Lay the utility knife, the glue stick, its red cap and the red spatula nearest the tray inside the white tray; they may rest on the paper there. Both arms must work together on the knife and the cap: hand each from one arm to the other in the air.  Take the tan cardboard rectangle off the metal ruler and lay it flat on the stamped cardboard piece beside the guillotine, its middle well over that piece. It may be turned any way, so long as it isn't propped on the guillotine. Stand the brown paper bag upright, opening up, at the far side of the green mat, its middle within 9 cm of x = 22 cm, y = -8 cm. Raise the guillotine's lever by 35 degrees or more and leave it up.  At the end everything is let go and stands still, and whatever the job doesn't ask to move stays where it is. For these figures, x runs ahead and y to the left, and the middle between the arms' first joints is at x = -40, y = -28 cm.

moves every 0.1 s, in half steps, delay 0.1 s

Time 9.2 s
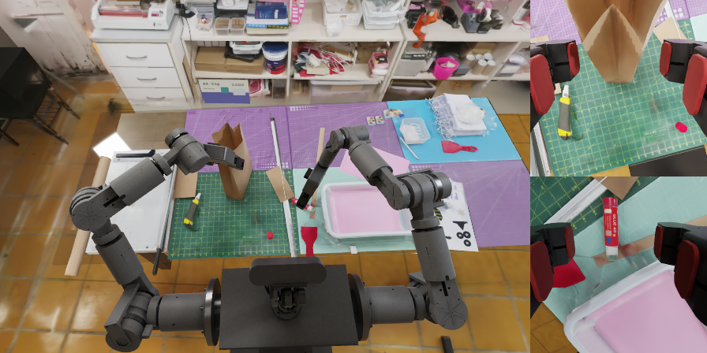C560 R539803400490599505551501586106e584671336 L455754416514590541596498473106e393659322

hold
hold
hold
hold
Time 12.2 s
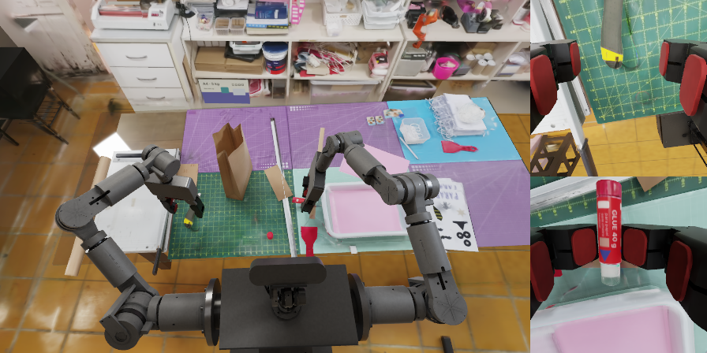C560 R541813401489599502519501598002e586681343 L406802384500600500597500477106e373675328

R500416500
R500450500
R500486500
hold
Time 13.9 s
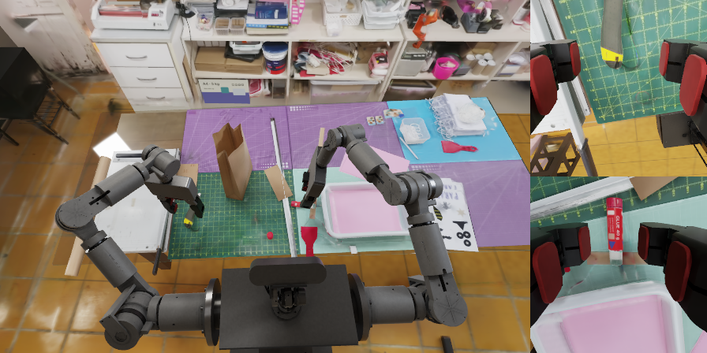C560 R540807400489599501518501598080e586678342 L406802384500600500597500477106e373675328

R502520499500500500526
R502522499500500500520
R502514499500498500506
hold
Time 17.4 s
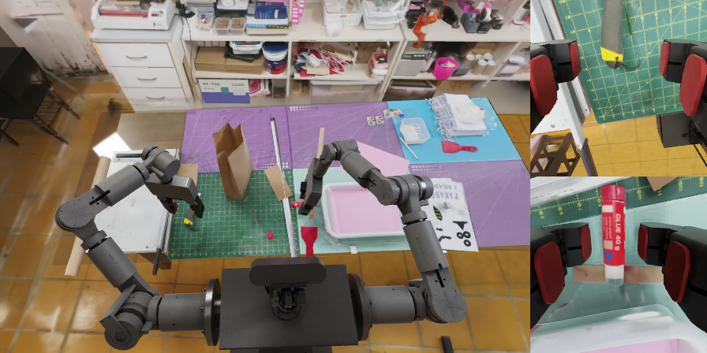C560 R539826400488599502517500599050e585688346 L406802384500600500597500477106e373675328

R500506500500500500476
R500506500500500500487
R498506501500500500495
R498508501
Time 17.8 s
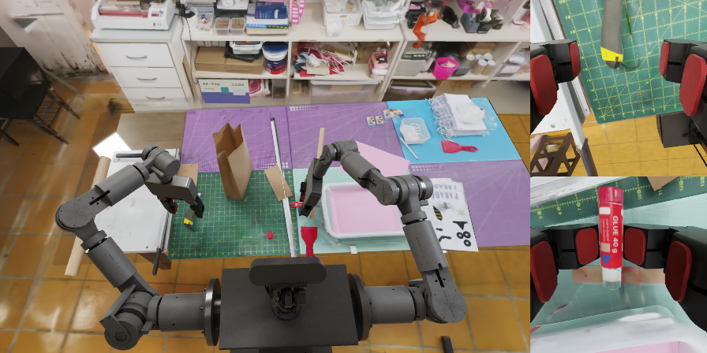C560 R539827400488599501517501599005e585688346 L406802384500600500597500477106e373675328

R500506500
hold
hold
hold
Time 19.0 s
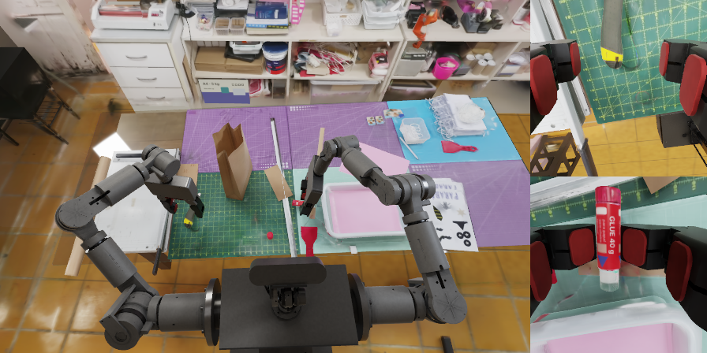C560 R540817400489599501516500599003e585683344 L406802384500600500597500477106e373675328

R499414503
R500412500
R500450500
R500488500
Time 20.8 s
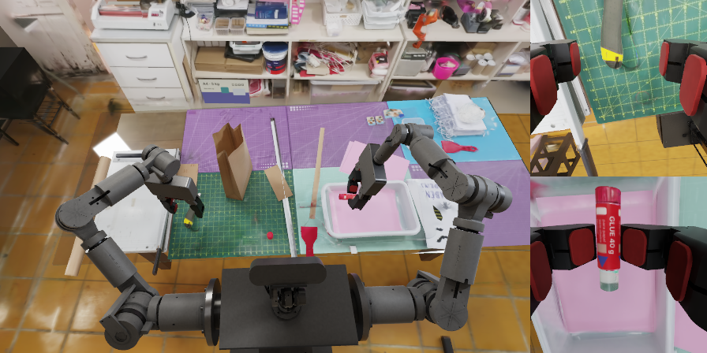C560 R598800397489599500506500600003e623666334 L406802384500600500597500477106e373675328

R629498493500494500497
R625500493501494502497
R611508492500494500497
R602516492e540516492
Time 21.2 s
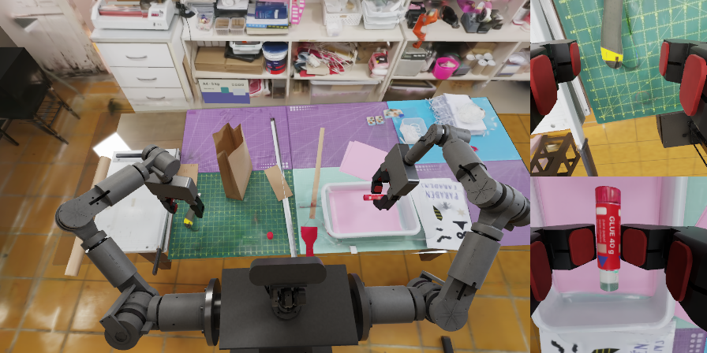C560 R621799396489599500501500600003e636667332 L406802384500600500597500477106e373675328

R578536492500496500497
R556550496
R527568496
R505582497
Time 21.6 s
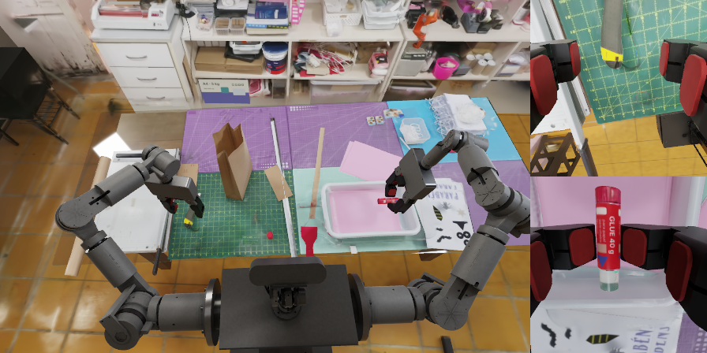C560 R637808395489599500499500600003e643672332 L406802384500600500597500477106e373675328

R500572500
R502558499
R500528500500500500540
R499506498500500500540
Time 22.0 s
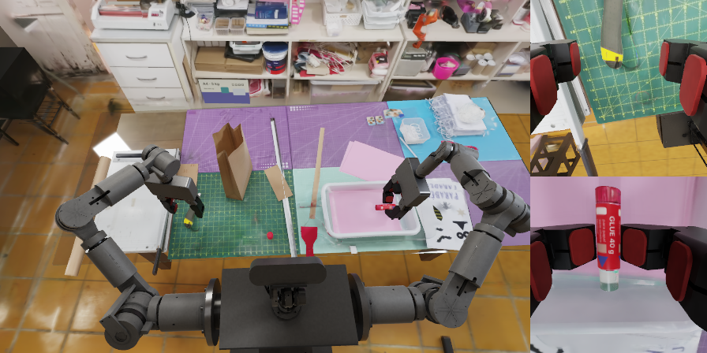C560 R638822394490599499499500600026e644678335 L406802384500600500597500477106e373675328

R500498500500500500540
R500498500500500500540
R498498501500500500540
R500500500500500500525
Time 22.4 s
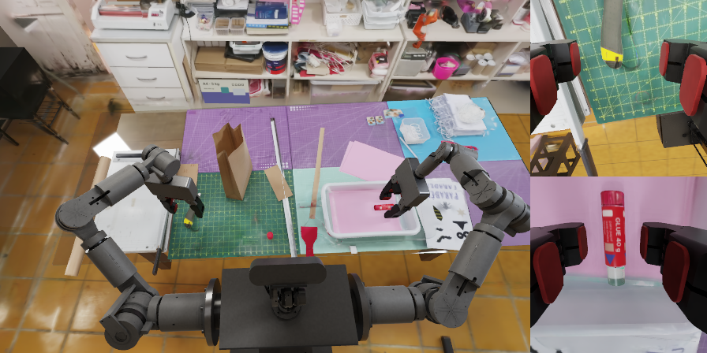C560 R637822394490599500499500600097e644678335 L406802384500600500597500477106e373675328

R500500500500498500509
hold
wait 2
R500468500 L500540496510498498500
R500436500 L500580491518496496500
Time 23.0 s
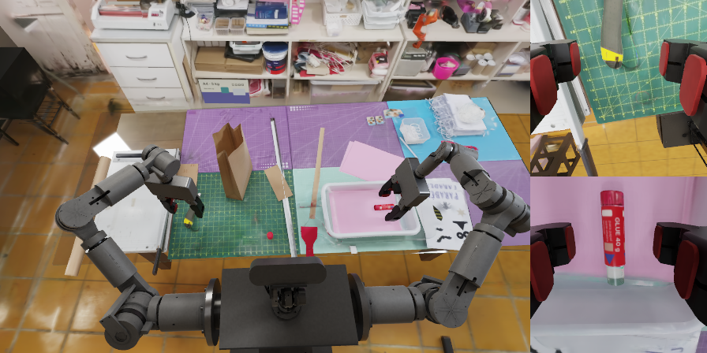C560 R637820394490599499499500600106e644677335 L407804385501600502597500477106e372676328

R498414501 L500586500514498498500
R498402501 L502582504
R477414493501504502500 L502568508
R458436486501506502500 L499556503
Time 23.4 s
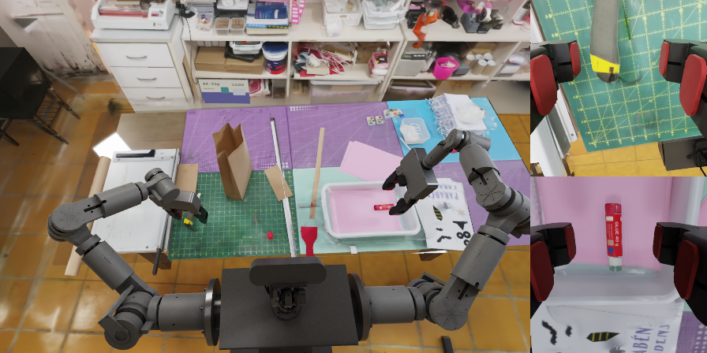C560 R635800395489599501500499600106e642669329 L408822384502600509598500478106e366680327

R440458480502506504500 L501530502500500500460
R426472475500506504500 L501510502500500500460
R420482475500508504500 L500502500500500500460
R415486474503510505500 L500502500500500500460
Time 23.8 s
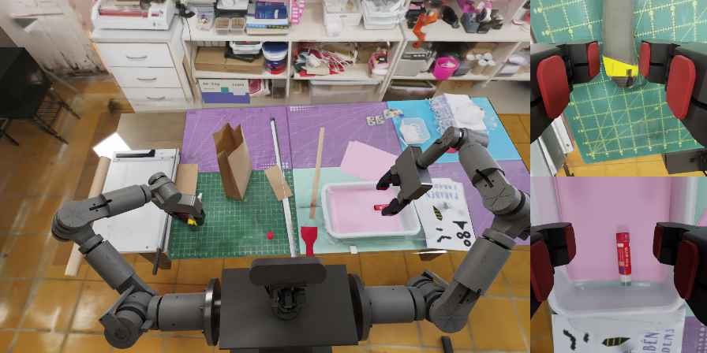C560 R620794389486599500505500600106e639661324 L407827384502600508598500478047e367683329

R411488471503510505500 L500504500500500500463
R412486473500508504500 L500504500500500500488
R412488473500508504500 L500504500
R412488473503508505500 L500506500
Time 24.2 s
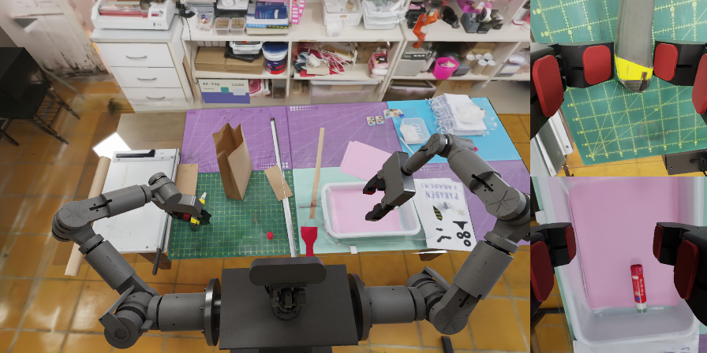C560 R602792382483598502512500599106e634655319 L407827384502600508598500478013e367683329

R411488471503508505500 L500506500
R411488471500510504500e459474479 L499504503
R414488472500510504500e456476481 L503474501
R414488472500508504500 L506446499
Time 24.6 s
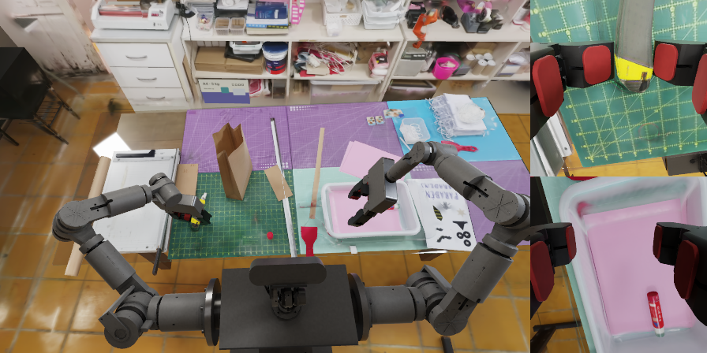C560 R583789376479598504519500598106e627650314 L407826384501600508598500478014e367682328

R412488473502508504500 L511424499
R412490473503510505500 L515412500
R449494484502506504500 L512444501
R489498496 L502486499
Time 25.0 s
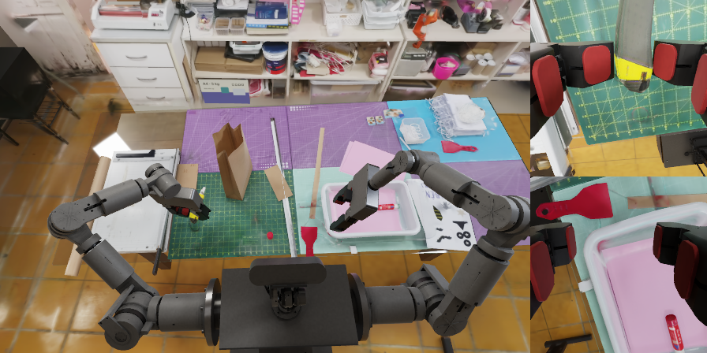C560 R566787370476597505525501597106e621647311 L410811385502600510598500478014e368677326

hold
hold
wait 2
R454494497499496503500 L531490477500522500496
R411488493500494504500 L560480454500542500496
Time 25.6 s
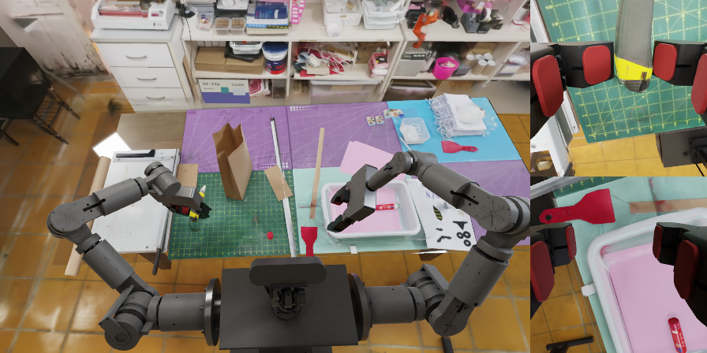C560 R564787371476597506524500597106e618646311 L411811382502600508596500472014e369676325

R392486491501494506500 L572476451500550500496
R399488492501496506500 L570480456500550500495
R396488491500494504500 L573482464500550500495
R395488492502494504500 L574482470500550500495
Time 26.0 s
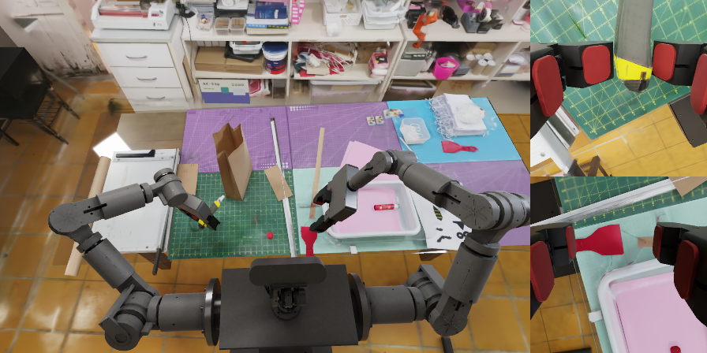C560 R545784369472596505520500598106e610646312 L425806374505600508582500443014e371674325

R396488489503494505500 L575484476500550500495
R398488490501494506500 L575488481500550500495
R398488490500496504500 L578490488500550500495
R394488490500494504500 L581492493500550500495
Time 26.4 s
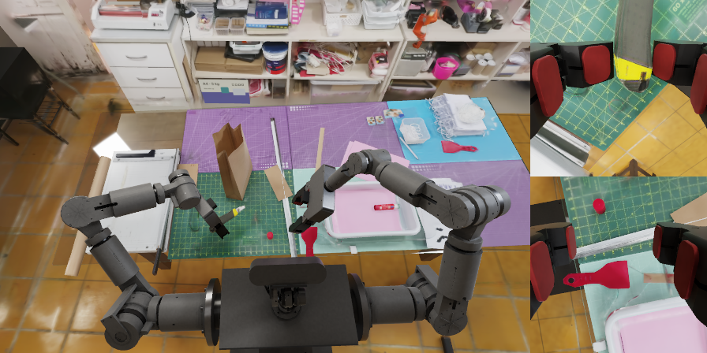C560 R520780368468594506516499599106e597648314 L443803370508600505551501414014e380673329

R394488490501494506500 L580492496498550501495
R398488490501494506500 L577492495498548501495
R439494493 L580494496500550500495
R485500496 L580494496500550500495
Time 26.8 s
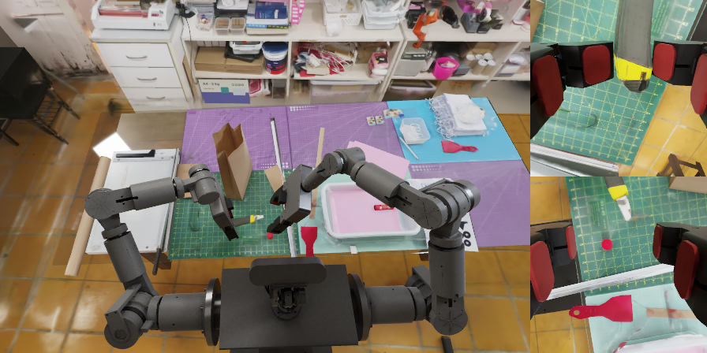C560 R500778366463593504512500599106e588651316 L460801370509600502516501401014e393675335

L578494497500550500495
L580492496500550500495
L545496497498528501495
L512502497498508501495
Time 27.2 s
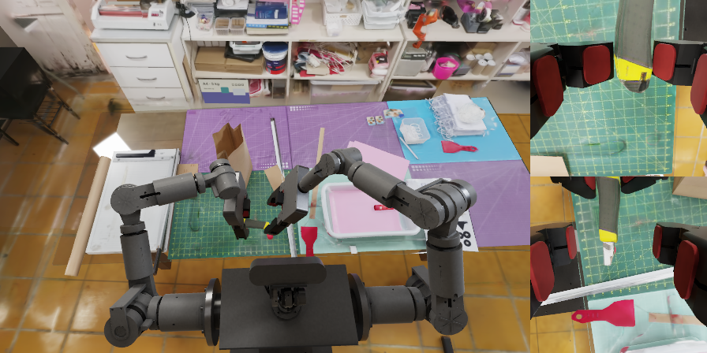C560 R500778365463593504512500599106e587651316 L474799370509600500487501401014e403678339

L497502499
hold
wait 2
R490534483
R479566468
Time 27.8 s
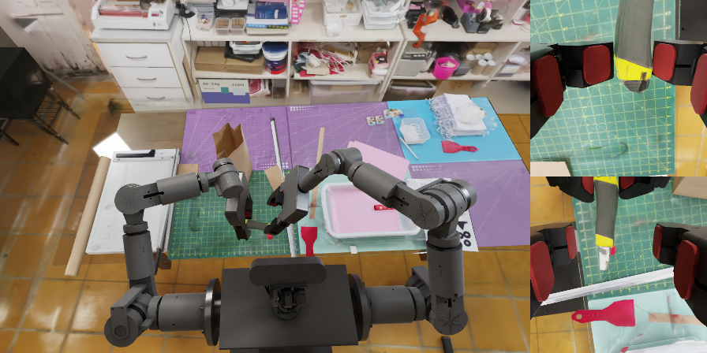C560 R500779365463593505512500599106e587652316 L475799369509600499485500401014e405679339

R472578478
R472574493
R476562500
R481550502
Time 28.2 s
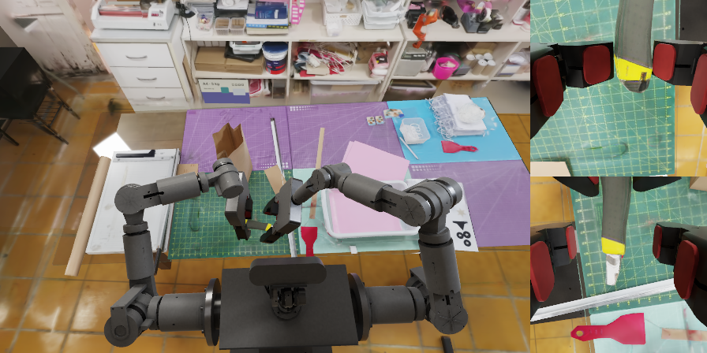C560 R495794362464593504512500599106e582656320 L475799369509600499485500401014e405679339

R489528501500500500460
R497508499500500500460e507508515
R498502501500500500460e511506515
R498502501500500500460
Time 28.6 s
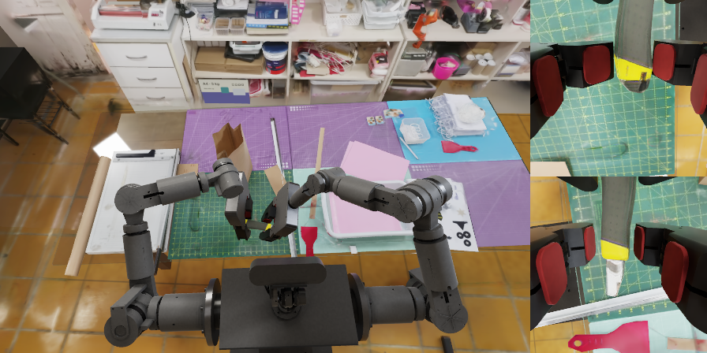C560 R494800362464593504512500599043e581659323 L475799369509600498484500401014e405679339

R498504501500500500465
R498504501500500500491
R498504501
R498504501
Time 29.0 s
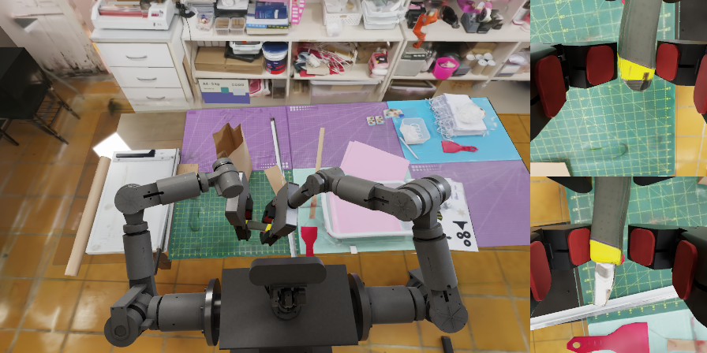C560 R493800362464593505513500599009e581660324 L475799369509600499485500401013e405679339

R497504499
R498504501e509506514
Re510506513
hold
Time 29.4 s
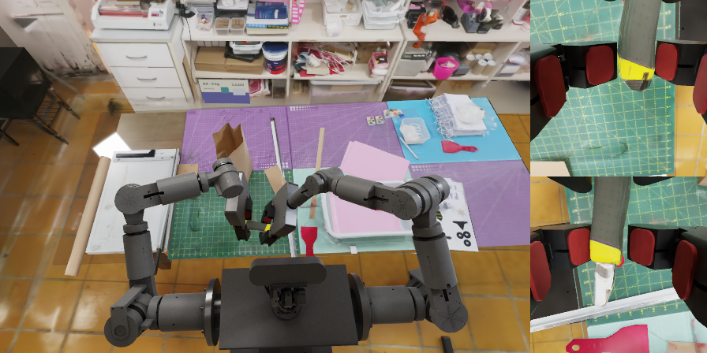C560 R493801362464593505512500599009e581660325 L475800369509600498485500401013e405679339

hold
hold
L500500500500500500540
L500500500500500500540
L502500499500500500540
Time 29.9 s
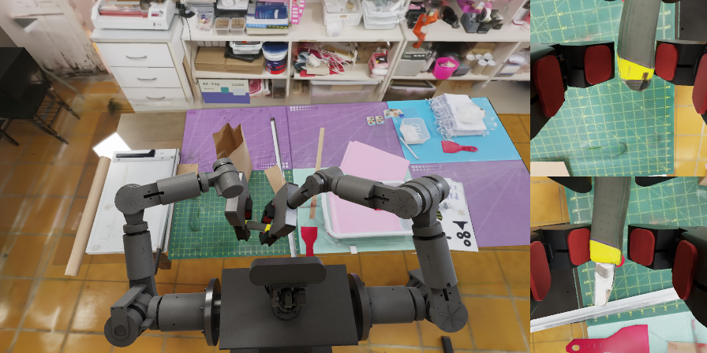C560 R493802363464593505513500599011e582661326 L475800368509600498485499401054e405679339

L500500500500498500540
L500500500500498500540
L500500500500500500527
L500500500500500500517
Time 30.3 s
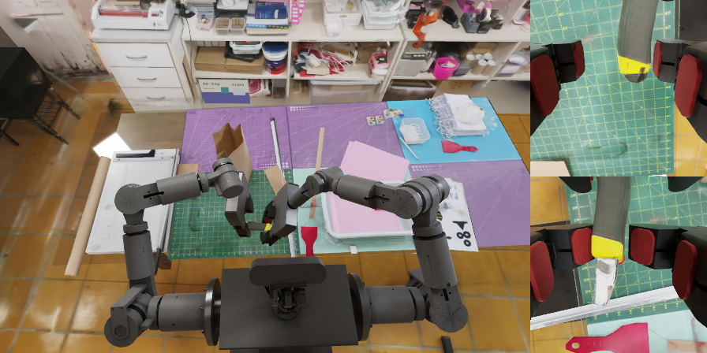C560 R493802362464593504512500599012e582661326 L475799369509600498485500401099e405679339

L500500500500500500505
hold
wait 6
R547494496
R593490492
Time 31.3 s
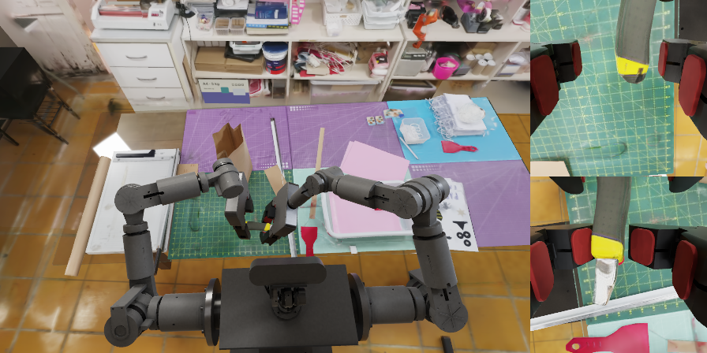C560 R494801361464593504513500599012e584660326 L475800368509600498485500401106e405679339

R614488502
R612488512
R615490524 L522502494500496500500
R615490534 L544504486500492500500
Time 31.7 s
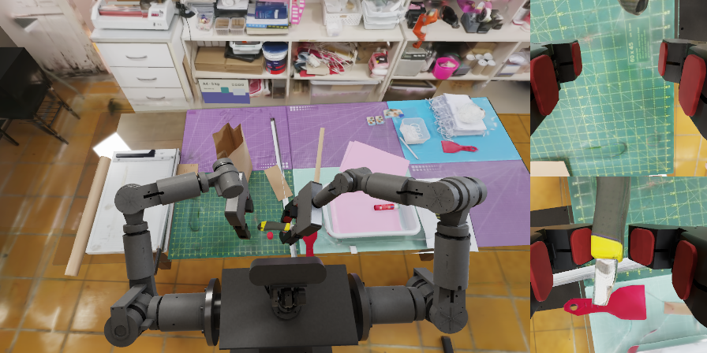C560 R520799362464593504512501599012e604655325 L476800369508600499486500401106e407679339

R615492543 L552504484500490500500
R619494551 L554504484500490500500
R617496552 L554504484500492500500
R618496553 L554504484500492500500
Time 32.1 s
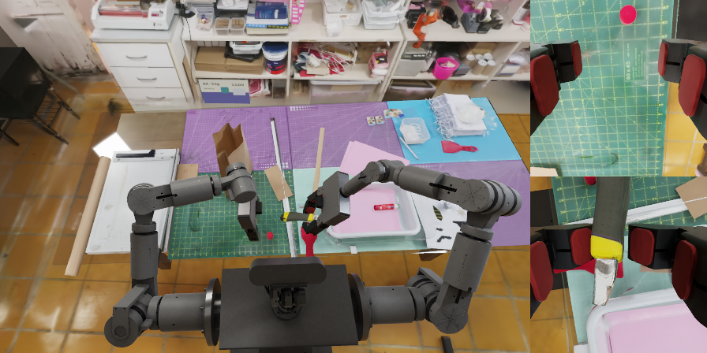C560 R545797373464593505512500599012e623656325 L487801366508600499493500400106e417679338

R619496552 L552504484500490500500
R620496554 L552504484500490500500
R619496551 L531502490
R619498552 L509500496
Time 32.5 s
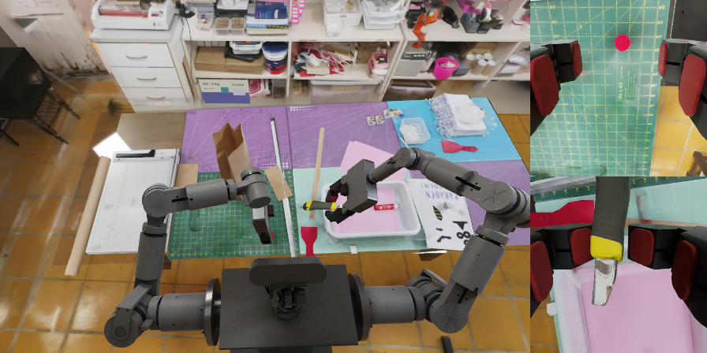C560 R567796384464593505512499599012e636661325 L496801363509600500499500400106e425679337

R614500551
R611502548
R599514542
R587524535
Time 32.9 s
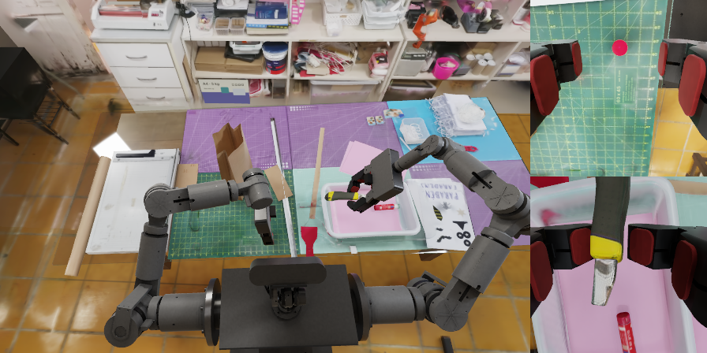C560 R595797396464593505513499599012e645669328 L497801362509600500499500400106e426679337

R563542526
R542558518
R520576506
R505584502
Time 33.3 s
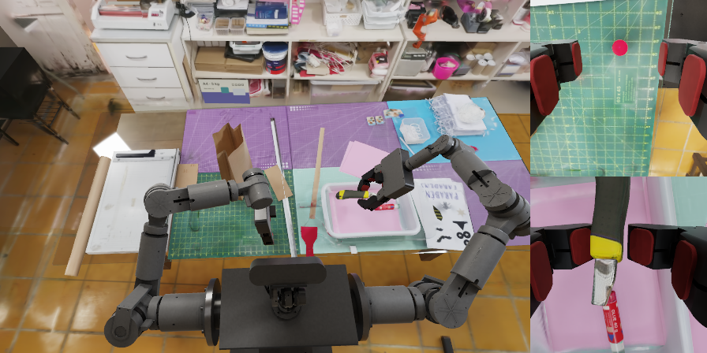C560 R604807400464593505513500599012e648676332 L497801362509600500499500400106e426679337

R500572500e495528522
R500558500e492522517 Le494508507
R498530501500500500540 Le494510507
R500504500500500500540
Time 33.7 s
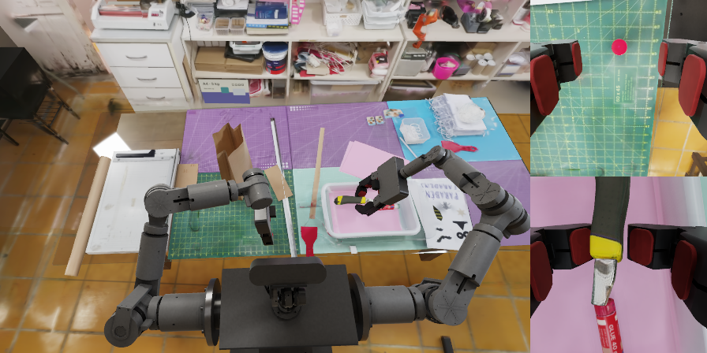C560 R605822400464593504512500599016e648682336 L497801362509600500499500400106e425680337

R500498500500500500540
R500498500500500500527
R500472500500500500520
R500444500500502500505
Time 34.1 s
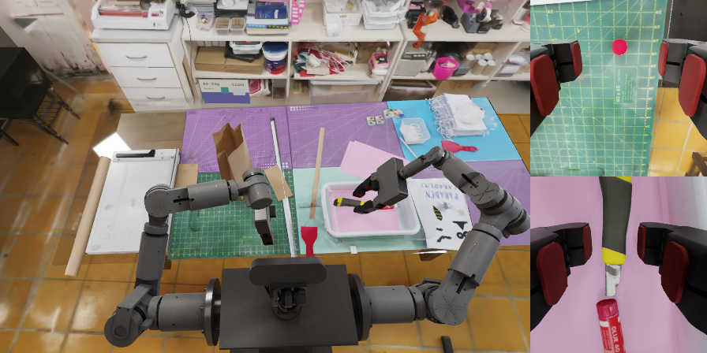C560 R604819400464593504512500599079e648681335 L497801362509600500499500400106e425680337

R500422500500502500514
R500412500500500500512
R500406500500498500518
R500402500500500500516
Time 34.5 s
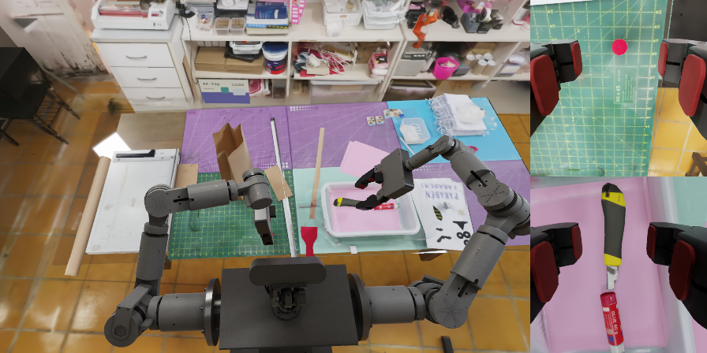C560 R603800400464593505513500599103e647674331 L497801362509600500499500400106e425680338

R500442500
R500484500
hold
hold
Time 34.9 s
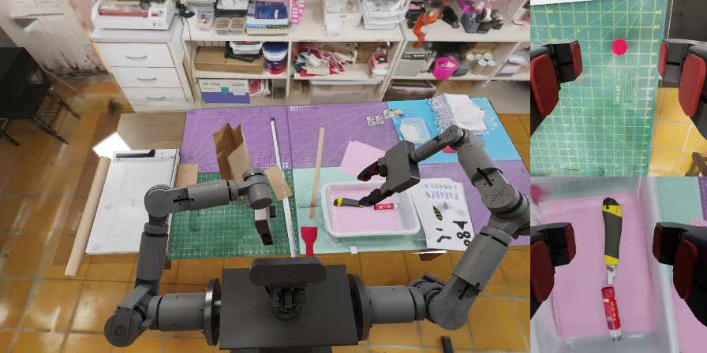C560 R603792401463593505513499599106e645671329 L497801362509600500499500400106e425681338

hold
R474486488489514505500 L504540500
R447472476477530508500 L506580499
R437468470474536510500 L506594499
R436466472476534511500 L509590500
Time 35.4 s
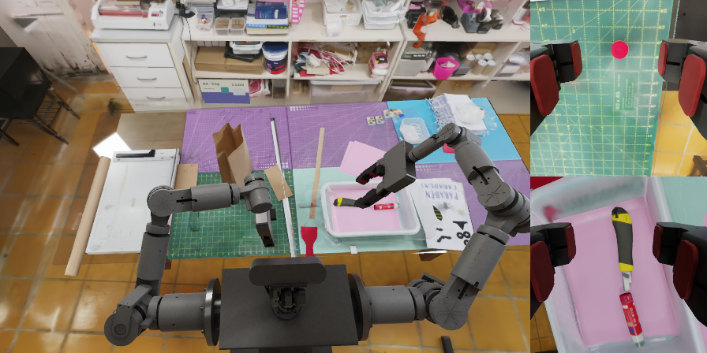C560 R597790397461592500527511596106e643670330 L498811362509600500499500400106e426684339

R436466472476534511500 L508574498
R438468471476536511500 L505558497
R438468471476536511500 L502530499500500500460
R439466473476534511500 L503506501500500500460
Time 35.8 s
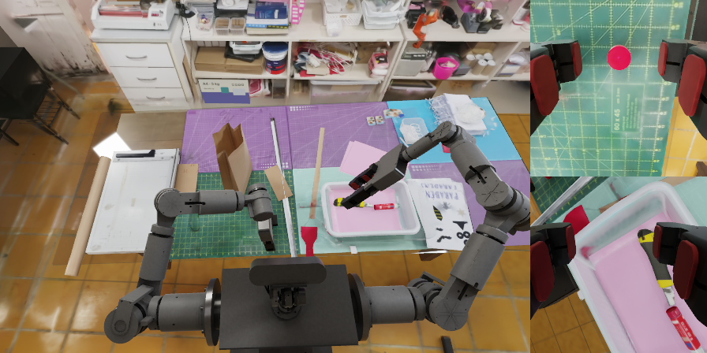C560 R584783391453588496549530582106e641668330 L499826362509600500499500400081e429691342

R439466473476534511500 L500502500500500500460
R436468472475536512500 L502502499500500500460e492514506
R436466472475536512500 L500504500500500500473e493516508
R438466471476534511500 L500506500
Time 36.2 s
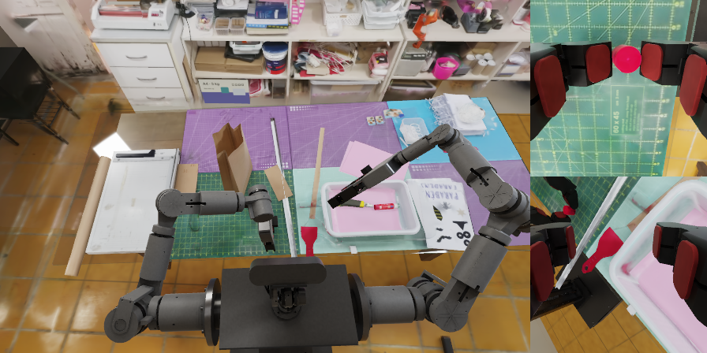C560 R569775384443582493566551556106e640664326 L500826362509600500499500400003e429693342

R439466473476534511500 L500506500
R439466473476536511500 L500506500
R437466474476536511500 L502506499
R439466473476534511500 L502506499
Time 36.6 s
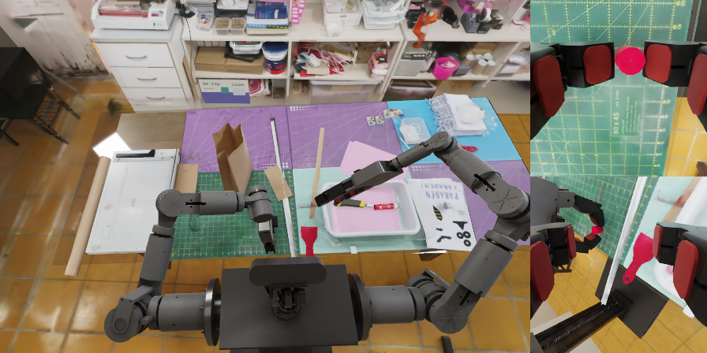C560 R557769378436577494572562531106e641660321 L499827362509600500499500400003e429694343

R440466475476536511500 L498476501
R440466475476536511500e491472462 L494444501e480484500
R465480487487520506500e490480478 L494432501e477478498
R490494498496506502500 L490434502
